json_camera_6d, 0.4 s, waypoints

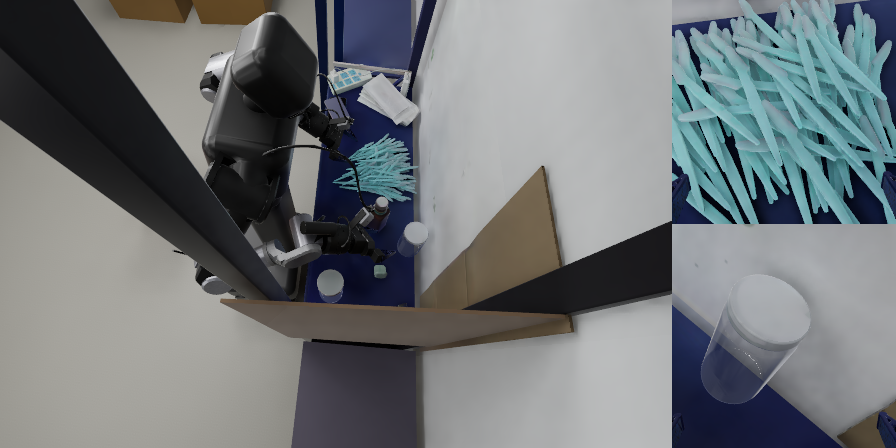R 154 54 1041, 85 -1 52, 43 58 -69, 103. L 67 -287 1277, 79 40 46, -24 89 -38, 103. Camera 1176, 0 -39 -92
{"right": {"position": [0.154, 0.054, 1.041], "rotation": [0.292, -0.815, -0.501, 0.429, 0.580, -0.692], "gripper": 0.103}, "left": {"position": [0.067, -0.287, 1.277], "rotation": [0.568, -0.192, -0.800, -0.235, 0.894, -0.382], "gripper": 0.103}}

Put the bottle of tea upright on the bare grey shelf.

{"right": {"position": [0.086, -0.025, 1.076], "rotation": [0.305, -0.558, -0.772, 0.552, 0.764, -0.334], "gripper": 0.103}, "left": {"position": [0.067, -0.287, 1.277], "rotation": [0.568, -0.192, -0.800, -0.235, 0.894, -0.382], "gripper": 0.103}}
